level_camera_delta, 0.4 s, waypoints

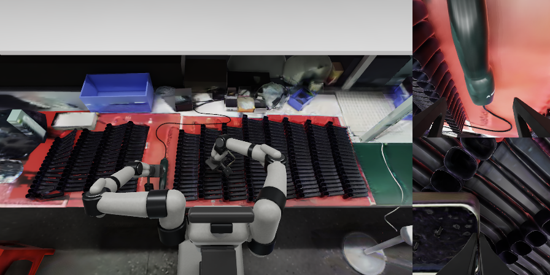R 60 1194 503, 0 100 -1, -76 0 -65, 3. L -268 1188 469, 21 93 31, -98 19 9, 67. Camera 1289, 1 86 50, 100 -1 0

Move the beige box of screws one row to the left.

R449496524501558500497 L500500500500500500501
